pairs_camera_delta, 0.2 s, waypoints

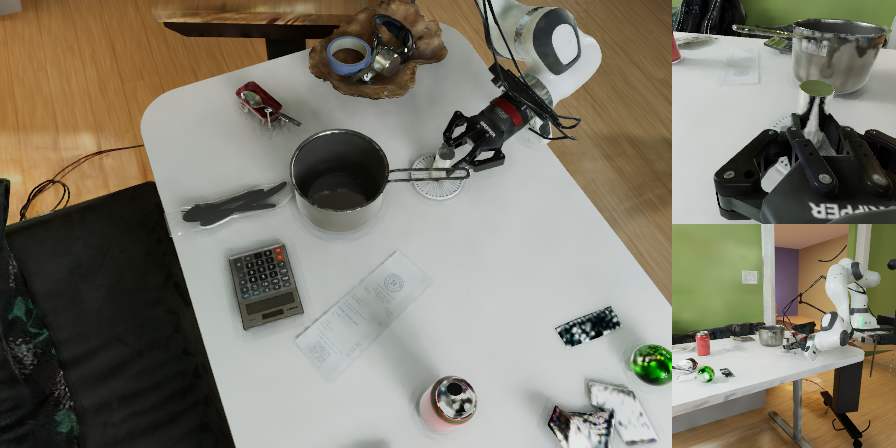R 207 -114 942, -79 62 -1, -57 -73 38, 32. Camera 823, 1 -46 -89

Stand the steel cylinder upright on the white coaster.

position x=-1 y=+0 z=+1 rotation rx=+0.0 ry=+0.2 rz=+0.4 grip=+33
